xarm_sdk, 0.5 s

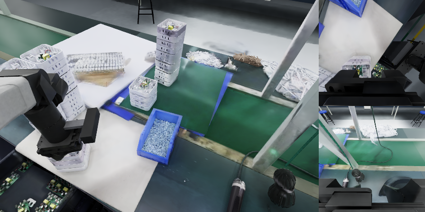R 343 -274 229, 75 2 -66, 2 -100 -1, 74. L 169 418 114, 1 -10 -100, -83 -55 5, 20. Camera 82 59 585, 61 31 -73, 47 -88 2
right.set_servo_cartesian([343.0, -274.1, 228.8, -179.3, -48.4, 0.5])
right.set_gripper_position(850)
left.set_servo_cartesian([169.5, 417.6, 113.5, 177.3, -4.9, -56.3])
left.set_gripper_position(234)

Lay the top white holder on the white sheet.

right.set_servo_cartesian([343.0, -274.1, 228.7, -179.3, -48.4, 0.5])
left.set_servo_cartesian([174.0, 417.9, 115.4, 178.9, -5.0, -56.3])
